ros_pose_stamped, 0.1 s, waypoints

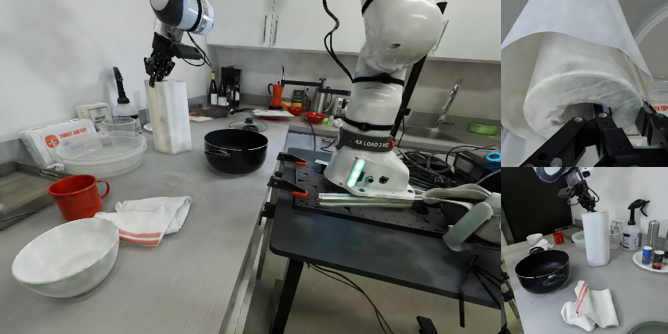R 701 -133 272, 42 -3 -91, 8 100 1, 28. Camera 176 567 355, 18 -88 -45, -97 -23 7
pose: {position: {x: 0.7008, y: -0.1328, z: 0.2715}, orientation: {x: 0.041, y: 0.976, z: -0.006, w: 0.214}}
gripper: {position: 0.0281}

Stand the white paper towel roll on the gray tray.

pose: {position: {x: 0.7016, y: -0.1344, z: 0.2713}, orientation: {x: 0.041, y: 0.976, z: -0.007, w: 0.213}}
gripper: {position: 0.0255}
